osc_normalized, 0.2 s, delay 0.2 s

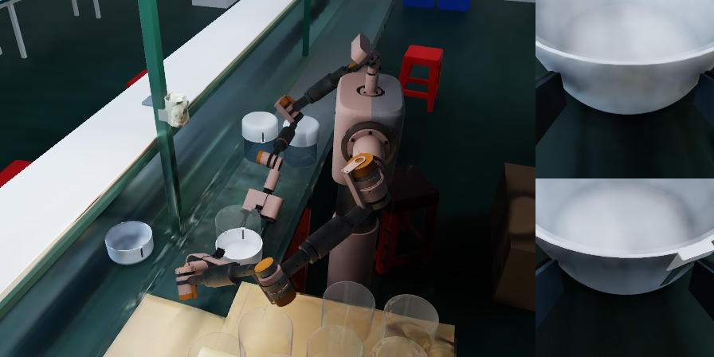R 387 105 61, 26 73 -63, 94 -33 0, 78. L 447 275 59, -27 -77 -58, -95 33 0, 78. Camera 108 1615 1360, 12 -82 -56, -99 -14 0

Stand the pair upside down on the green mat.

[0.008, 0.002, 0.006, -0.013, 0.009, -0.005, -0.79, -0.003, -0.004, 0.001, -0.015, 0.000, -0.012, -0.79]
